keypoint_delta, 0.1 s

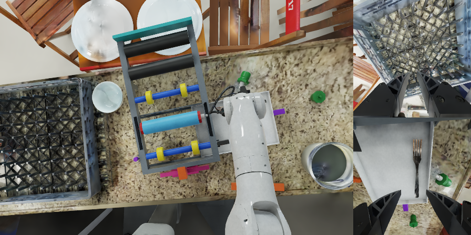R 147 986 32, 18 98 3, -16 0 99, 59. L -714 867 -61, -13 99 3, -24 0 -97, 28. Camera 1101, -12 99 0, 99 12 0

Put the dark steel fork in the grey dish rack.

R484517510503501495501501504 L500500500499500496501500505
